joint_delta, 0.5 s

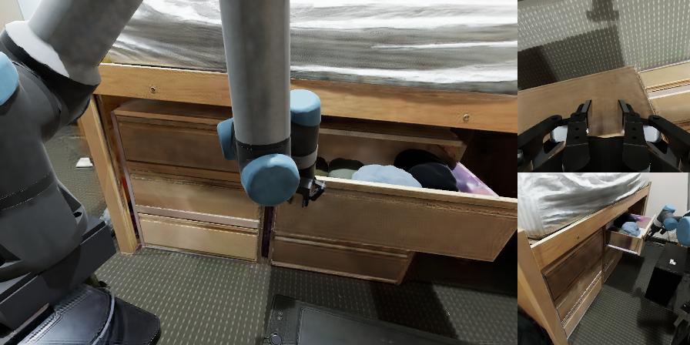R joints -238 -48 131 -185 -74 127, 425 -298 -515, 34 -2 -94, 5 100 0, 31. Camera -135 -374 -128, 83 28 -49, 34 -94 4

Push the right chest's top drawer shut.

R531506474512493532501
